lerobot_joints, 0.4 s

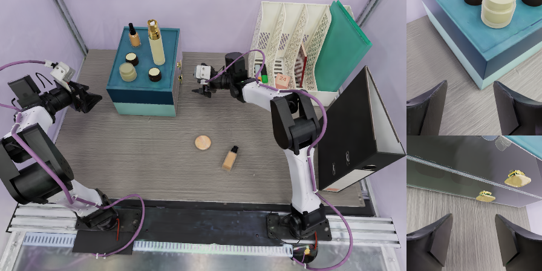R joints 25 133 96 11 -49 -53, 505 54 100, 22 93 -28, 85 -4 52, 59. L joints 35 89 55 -2 65 34, 385 396 170, 80 -55 -25, -57 -82 -1, 60. Camera -128 7 834, 48 1 -88, 4 -100 1
{"right_j1.pos": 25.2, "right_j2.pos": 132.9, "right_j3.pos": 96.2, "right_j4.pos": 11.0, "right_j5.pos": -48.8, "right_j6.pos": -52.9, "right_grip.pos": 69, "left_j1.pos": 34.5, "left_j2.pos": 89.1, "left_j3.pos": 55.0, "left_j4.pos": -2.0, "left_j5.pos": 64.8, "left_j6.pos": 34.0, "left_grip.pos": 69}

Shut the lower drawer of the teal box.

{"right_j1.pos": 25.2, "right_j2.pos": 133.1, "right_j3.pos": 96.2, "right_j4.pos": 11.0, "right_j5.pos": -48.8, "right_j6.pos": -52.9, "right_grip.pos": 69, "left_j1.pos": 34.3, "left_j2.pos": 89.2, "left_j3.pos": 54.9, "left_j4.pos": -1.7, "left_j5.pos": 64.2, "left_j6.pos": 33.6, "left_grip.pos": 69}
